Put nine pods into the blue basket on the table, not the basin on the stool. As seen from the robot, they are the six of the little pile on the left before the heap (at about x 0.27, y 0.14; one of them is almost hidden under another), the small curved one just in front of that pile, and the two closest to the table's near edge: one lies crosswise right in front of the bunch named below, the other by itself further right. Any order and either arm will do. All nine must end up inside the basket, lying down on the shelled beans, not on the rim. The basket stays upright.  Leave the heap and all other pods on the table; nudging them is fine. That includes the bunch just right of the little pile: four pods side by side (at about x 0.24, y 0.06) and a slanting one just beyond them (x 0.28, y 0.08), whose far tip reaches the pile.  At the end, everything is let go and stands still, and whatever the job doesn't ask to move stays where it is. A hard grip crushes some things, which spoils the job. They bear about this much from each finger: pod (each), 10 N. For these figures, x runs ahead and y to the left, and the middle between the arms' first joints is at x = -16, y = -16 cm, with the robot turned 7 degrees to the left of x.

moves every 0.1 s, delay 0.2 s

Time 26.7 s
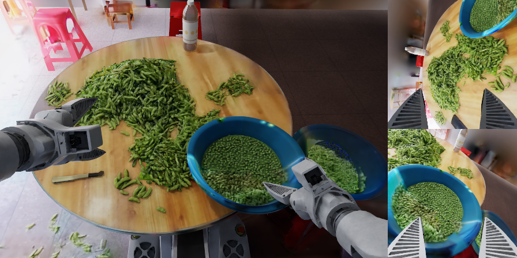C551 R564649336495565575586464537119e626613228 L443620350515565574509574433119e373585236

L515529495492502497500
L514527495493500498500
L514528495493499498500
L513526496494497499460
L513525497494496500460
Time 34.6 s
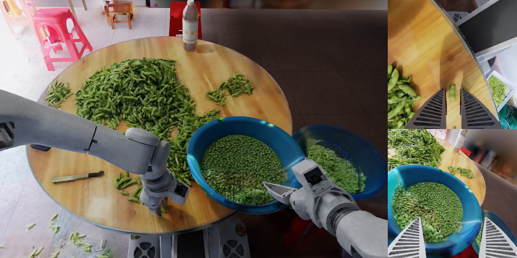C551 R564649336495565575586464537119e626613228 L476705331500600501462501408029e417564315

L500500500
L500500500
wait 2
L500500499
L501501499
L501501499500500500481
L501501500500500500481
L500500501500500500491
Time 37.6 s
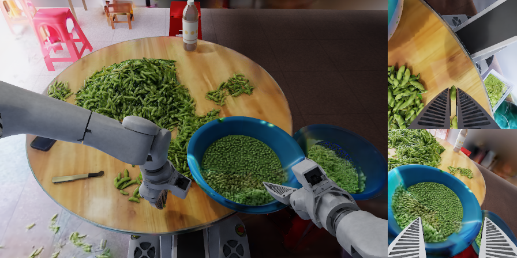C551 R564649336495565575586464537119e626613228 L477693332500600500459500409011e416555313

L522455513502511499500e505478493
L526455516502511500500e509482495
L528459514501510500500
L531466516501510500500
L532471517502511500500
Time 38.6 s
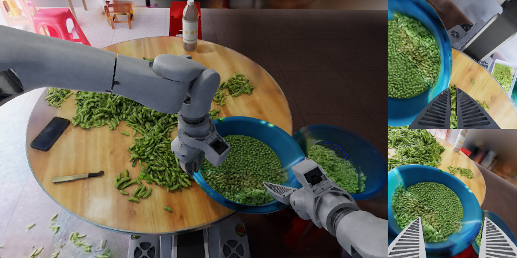C551 R564649336495565575586464537119e626613228 L503661343502600502429503429010e431540311

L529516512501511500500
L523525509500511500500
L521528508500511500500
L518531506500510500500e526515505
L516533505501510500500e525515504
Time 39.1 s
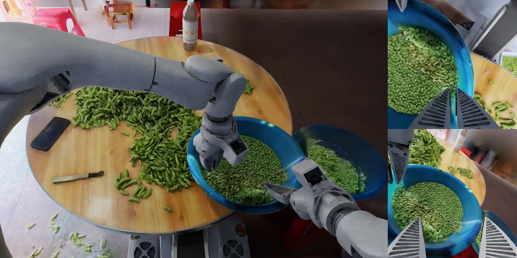C551 R564649336495565575586464537119e626613228 L516667349503600503418504443010e446544314

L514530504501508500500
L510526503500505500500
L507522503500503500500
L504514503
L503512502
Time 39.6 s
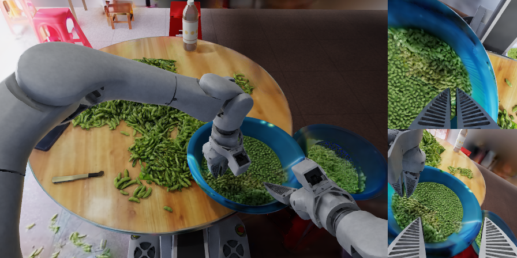C551 R564649336495565575586464537119e626613228 L522681351503600503411503454010e455551317

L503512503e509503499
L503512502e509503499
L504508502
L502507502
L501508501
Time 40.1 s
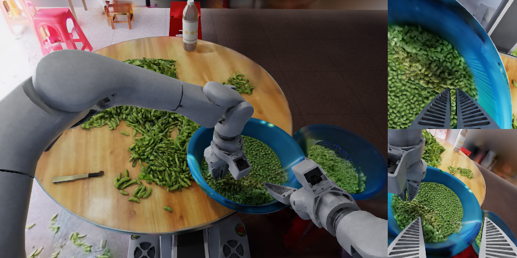C551 R564649336495565575586464537119e626613228 L523687352502600503411503455010e458554317

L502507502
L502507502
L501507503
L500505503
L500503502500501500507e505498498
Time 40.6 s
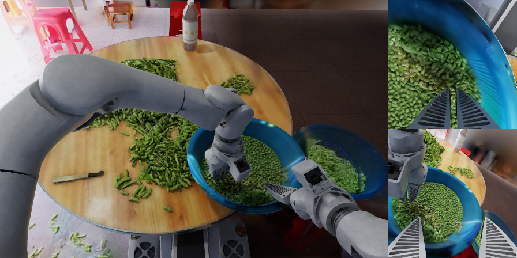C551 R564649336495565575586464537119e626613228 L524689352503600502411503455010e460556318

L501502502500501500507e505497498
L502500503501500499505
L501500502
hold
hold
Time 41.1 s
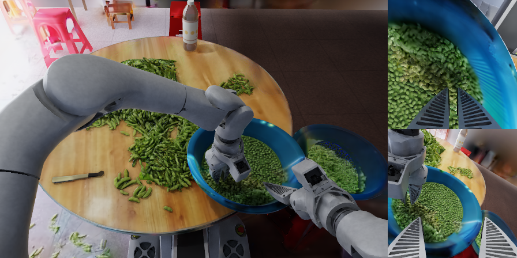C551 R564649336495565575586464537119e626613228 L524690352503600502411504455016e461556317

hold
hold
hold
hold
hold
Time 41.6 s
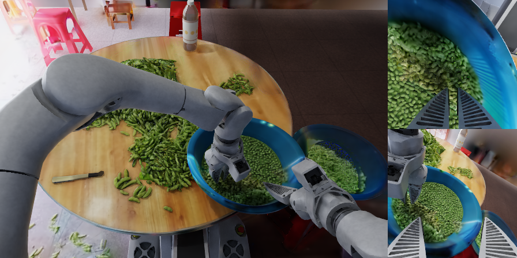C551 R564649336495565575586464537119e626613228 L524690352503600503411504455016e460555317

L498489498499498500500
L495477497499496499500
L491465498500493499500
L487460497499491499500
L481456495499490498500
L476453494499489498500
L471458492499489498500
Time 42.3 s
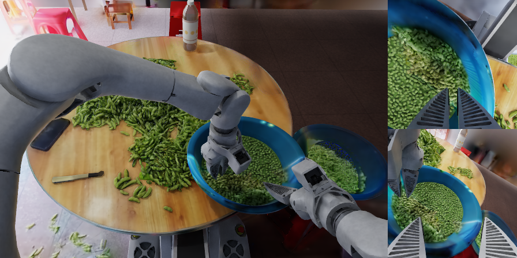C551 R564649336495565575586464537119e626613228 L521677349505600501416505446016e453546315

L468464491499489498500e457477486
L468476490499489498500
L468485489498489498500
L468497489498490498500
L469505490498489498500
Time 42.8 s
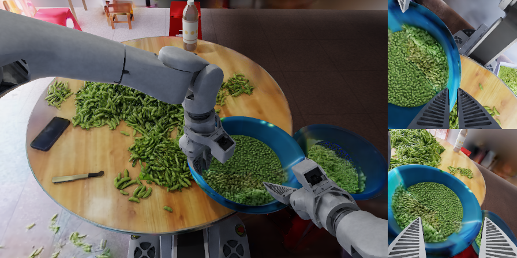C551 R564649336495565575586464537119e626613228 L507661343508600499428505431016e435535309

L473514490498489498500
L475520491498489498500
L479525491498490498500
L481528491497490498500e477523505
L484530492497490499500e479527507
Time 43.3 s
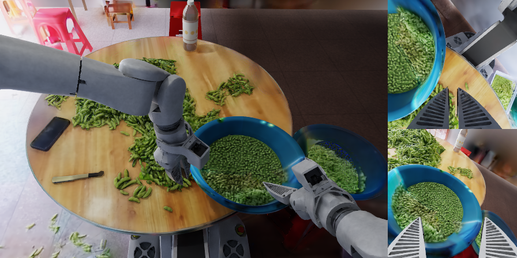C551 R564649336495565575586464537119e626613228 L493667338512599498442505419016e421536305

L486532494497489499500
L488534494497490499500
L488535493497490499500
L491532493497493499500
L493527494498496499500e490524505
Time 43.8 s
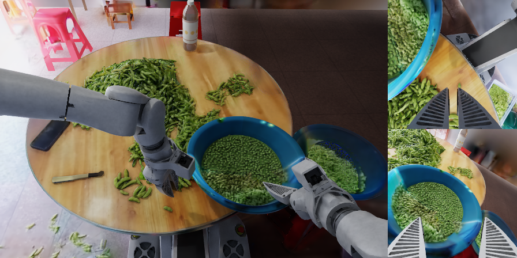C551 R564649336495565575586464537119e626613228 L486682335515599496458503409016e413547308

L495522497499497499500e492521503
L496514498
L497511499
L497511501
L498511500
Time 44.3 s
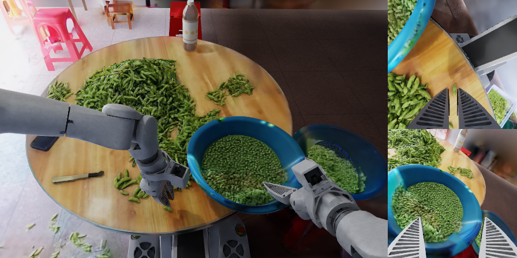C551 R564649336495565575586464537119e626613228 L483692333517598495464501407016e409556309

L499509501
L499508501
L499507502
L499506502
L499506501
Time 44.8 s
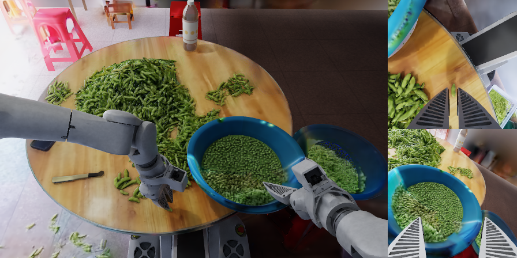C551 R564649336495565575586464537119e626613228 L482696332517598495464501407016e409558310

L499506501
L499505501
L500503502
L500501502
L500501502
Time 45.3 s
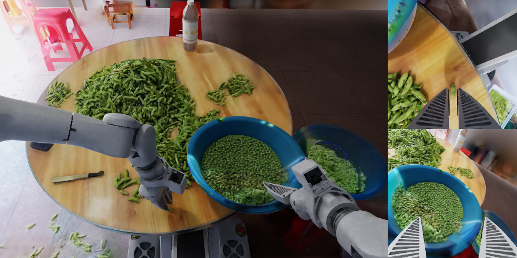C551 R564649336495565575586464537119e626613228 L482699332517598494464501407016e409560311

L500501502
L500501502
L500500502
hold
hold
hold
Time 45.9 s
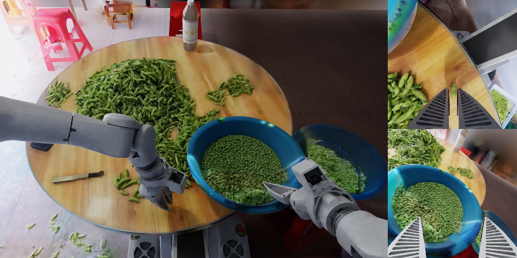C551 R564649336495565575586464537119e626613228 L482699333517598495464501407016e409560311

hold
L500502499
L500504498500502500500
L501506498
L501505499
L500505499
L501505500
L501504500
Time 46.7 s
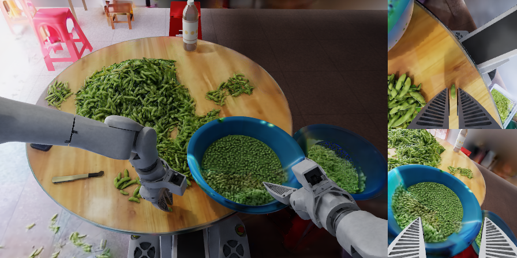C551 R564649336495565575586464537119e626613228 L482701332517598495462501408016e410561311

L501504500
L501505500
L501504500
L501503500
L501503500
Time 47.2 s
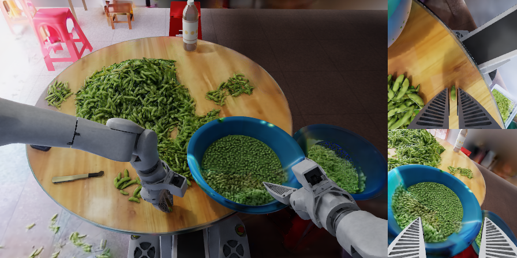C551 R564649336495565575586464537119e626613228 L482703332517598495462501407016e410562312

L500503500
hold
L500501500
hold
L500501500
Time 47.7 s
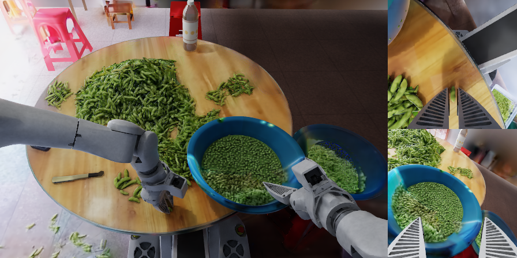C551 R564649336495565575586464537119e626613228 L482704332517598495462501408016e411563312

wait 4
L500500500500501500492
L500500500500501500492
L500496500
L499492500
L498484501
L497479501
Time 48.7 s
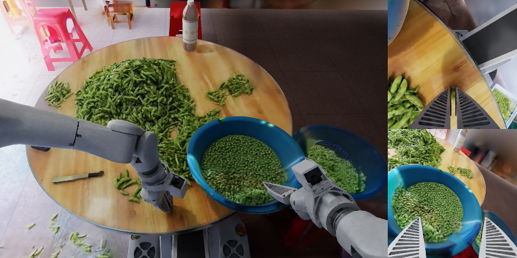C551 R564649336495565575586464537119e626613228 L482704332517598495461502408009e411563312

L499485501
L501493500
L501498498
L501498498
L500498498
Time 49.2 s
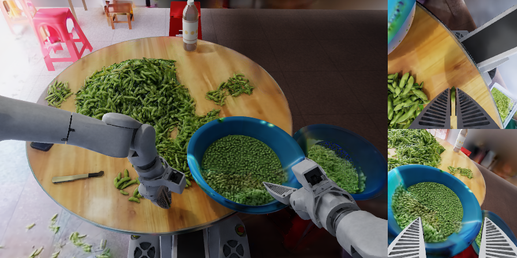C551 R564649336495565575586464537119e626613228 L481698333517598495461502408009e409559310

hold
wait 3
L501487501
L501474503
L506463509
L511458511
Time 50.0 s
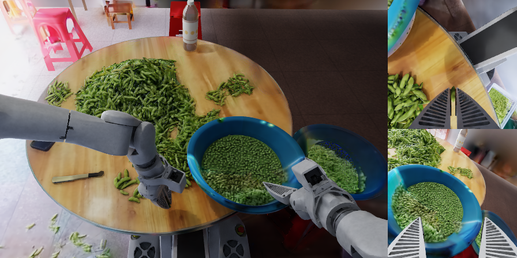C551 R564649336495565575586464537119e626613228 L482695332517598494461501408009e409557310

L520456515502503501500
L526456519503506502500e517485503
L530462519504511502500e523489506
L530472517504514502500
L532480516504516502500
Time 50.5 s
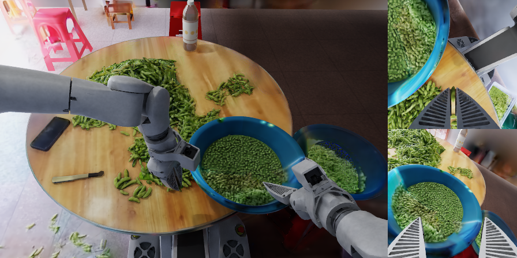C551 R564649336495565575586464537119e626613228 L491673338516599495455503411009e414547308

L532484517505516503500
L533493516505516503500
L534498517505517502500
L532509514504517503500
L530517512504516503500
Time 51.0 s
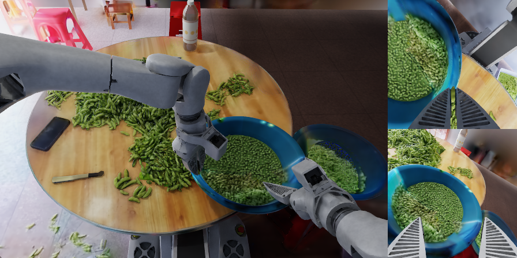C551 R564649336495565575586464537119e626613228 L506665346510599499433506426009e430544312

L526526510503516503500
L521531508503516503500
L516532505502513503500e532514504
L512528503501510502500e527511502
L510522504501507501500
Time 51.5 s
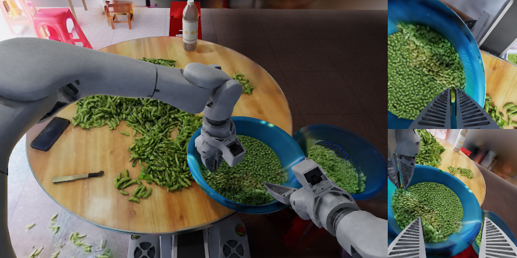C551 R564649336495565575586464537119e626613228 L518675352505600502415506447009e446549317

L506513503501504501500
L504512503
L503512504
L503513503501502500500
L503511502e509501499
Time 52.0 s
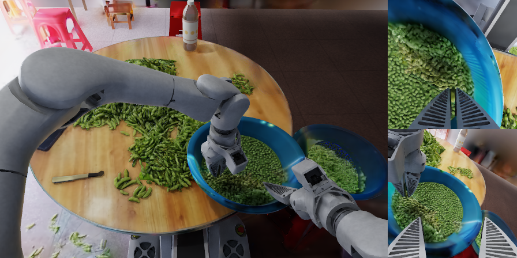C551 R564649336495565575586464537119e626613228 L521683353503600503411504454009e454553318

L502509502e509499498
L503505503
L502504503
L502506502
L502507502
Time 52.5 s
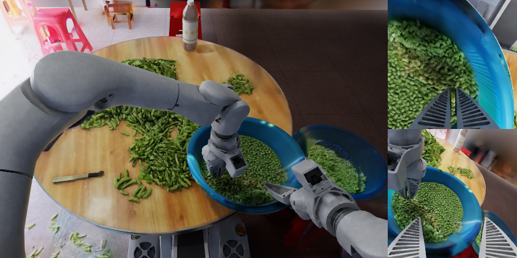C551 R564649336495565575586464537119e626613228 L522687354503600503410504456009e457555318

L502506501
L501504502500501500505
L500502502501501500505
L499501502e503497498
L500501502
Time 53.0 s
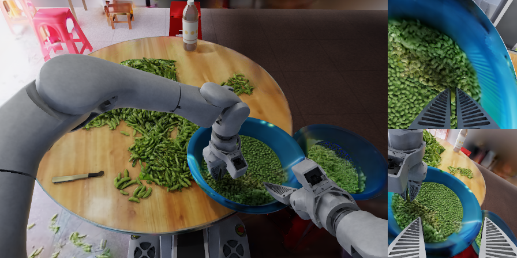C551 R564649336495565575586464537119e626613228 L523689354503600503410504456011e458556318

L501500502
hold
hold
hold
hold
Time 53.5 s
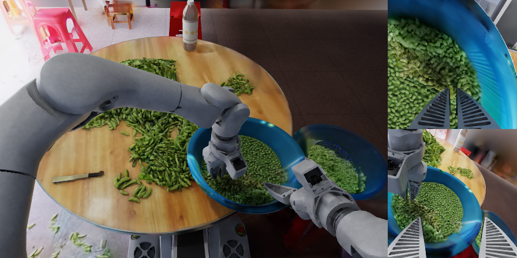C551 R564649336495565575586464537119e626613228 L523689354503600504410504457013e459555318

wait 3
L497489499499502500500
L495478499499503500500
L490466498500506500500
L487461497500508501500
L480456498500509501500
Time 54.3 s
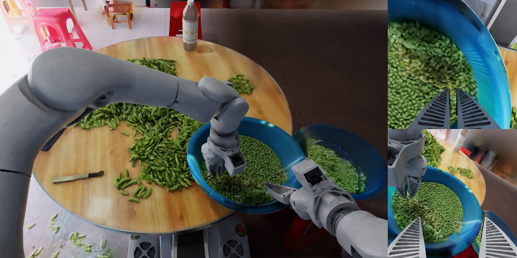C551 R564649336495565575586464537119e626613228 L521684354503600503409504460013e456552317

L474454497500509501500
L469462497501508500500
L467470497501508500500
L464482496500509501500
L464491496500509501500e477485489
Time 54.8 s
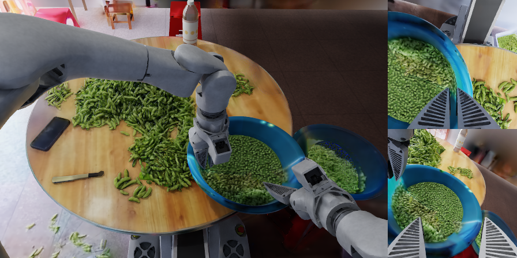C551 R564649336495565575586464537119e626613228 L510665351503600502404504473013e444539312

L464500495500509501500e479489490
L467502496501509500500
L468509494500509500540
L469512494500508500540
L471516493500508500522
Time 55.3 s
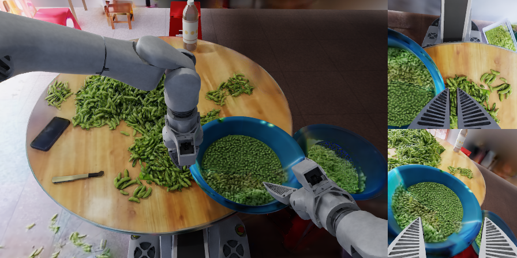C551 R564649336495565575586464537119e626613228 L493663348502600501401502489021e432534308

L472517493500509500500
L473519493499509500500
L473521493499509501500
L474523493499509501500
L475524493499509500500
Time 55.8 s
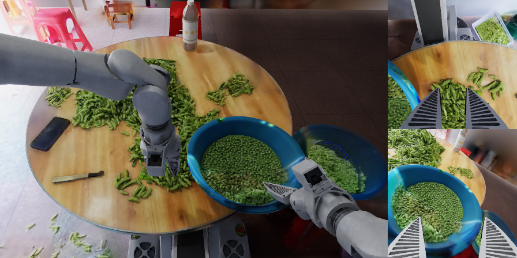C551 R564649336495565575586464537119e626613228 L478672345502600501400502504051e422537307

L475525493499508500500e479518501
L476525492499508500500e479520501
L477526491499508500500
L477526492499507500500
L479525493499505500500
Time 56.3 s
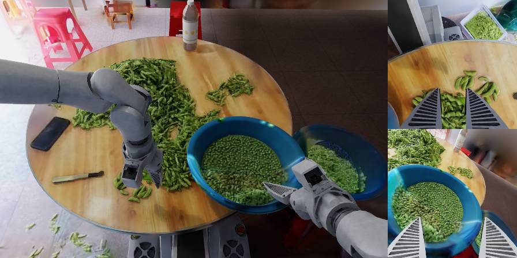C551 R564649336495565575586464537119e626613228 L465683343501600500402501519051e414545307

L483521494499503500500
L486517495
L492510497e490510499
L493509497e490510498
L492510498
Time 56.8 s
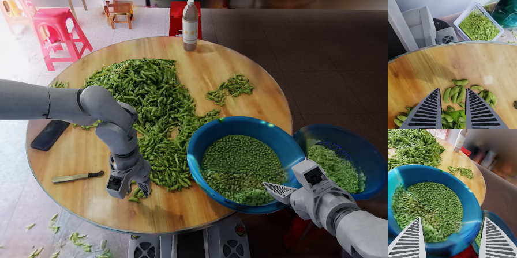C551 R564649336495565575586464537119e626613228 L457693340501600499403501525051e409551307

L492510497
L494508497
L495506498
L496505498
L496505499
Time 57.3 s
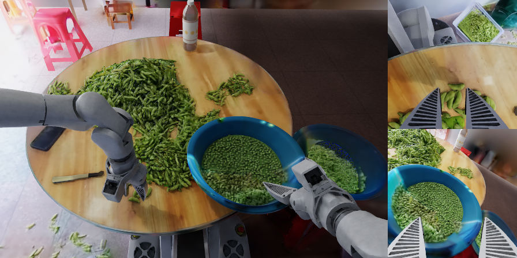C551 R564649336495565575586464537119e626613228 L454697340501600499403501525051e406554306

L496506499
L496506498
L496504499
L498502500
hold
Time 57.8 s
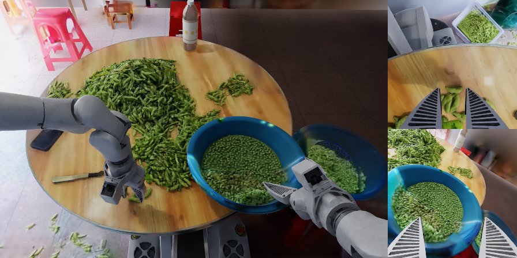C551 R564649336495565575586464537119e626613228 L452699339501600499403501525051e405555306

hold
hold
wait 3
L499504499
L498508498
L499509498
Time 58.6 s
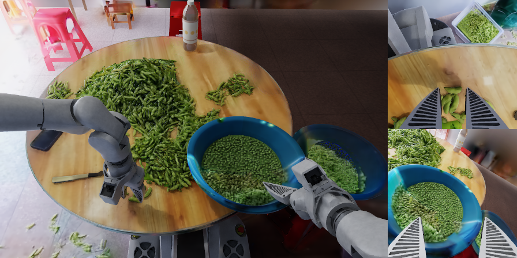C551 R564649336495565575586464537119e626613228 L451699339501600499403501526051e405555306

L500508499
L501507500
L500506501
L500505502
L500504502
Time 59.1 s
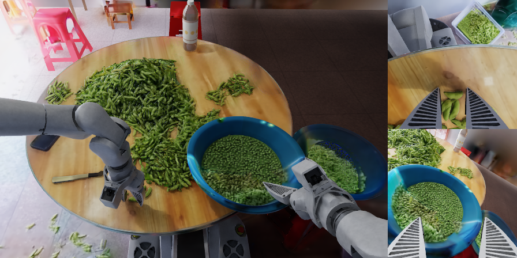C551 R564649336495565575586464537119e626613228 L451703338501600499403501526051e405558307

L500503502
L499502502
L499501502
L499501502
L500501503501499500488
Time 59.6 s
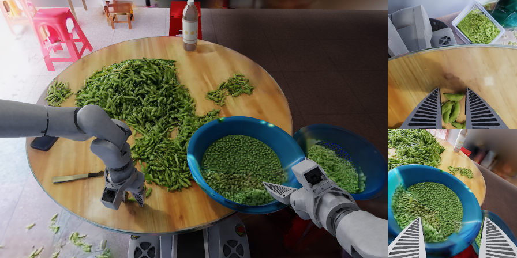C551 R564649336495565575586464537119e626613228 L451705338501600499403501526051e405559307

L500500502501499500488
L499500501500500500493
hold
hold
hold
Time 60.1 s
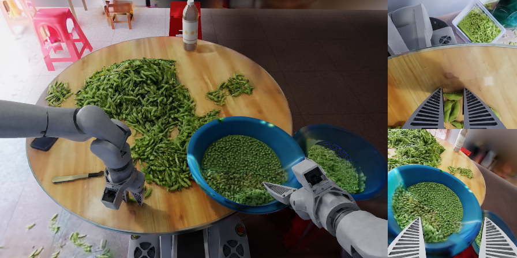C551 R564649336495565575586464537119e626613228 L451705338501600499403501525040e405559307

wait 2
L500496501
L500492501
L500484500
L501478499
L501485500e492496493
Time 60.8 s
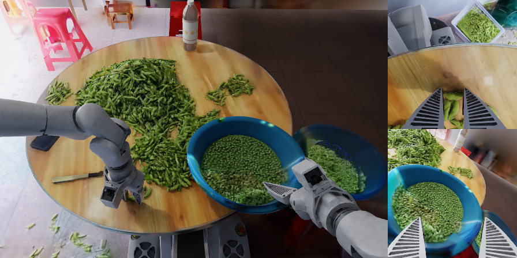C551 R564649336495565575586464537119e626613228 L451703338501600499403501526040e405558307

L501494501e494501496
L501500496
L501500497
L501499498
hold
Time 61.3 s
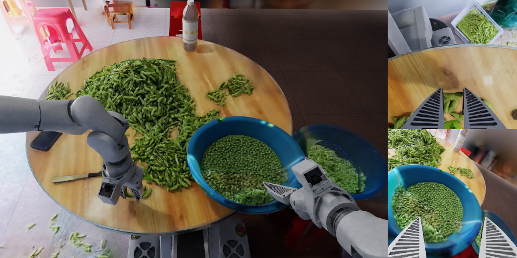C551 R564649336495565575586464537119e626613228 L451699339501600500403501526040e403556305

hold
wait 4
L508492499501499500500
L515483499501498499500
L523475502502496499500
L526471503502495499500
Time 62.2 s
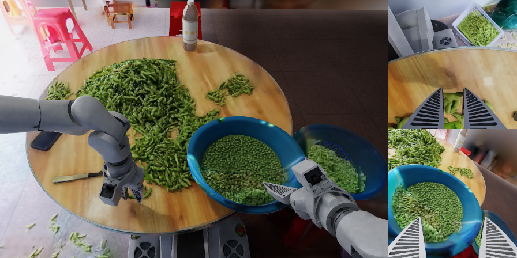C551 R564649336495565575586464537119e626613228 L453697337501600499403501525040e403555305

L532466504502495499500
L535463505502496499500
L537463507503496500500e515484502
L538465508503495500500e518485503
L536471507502495499500
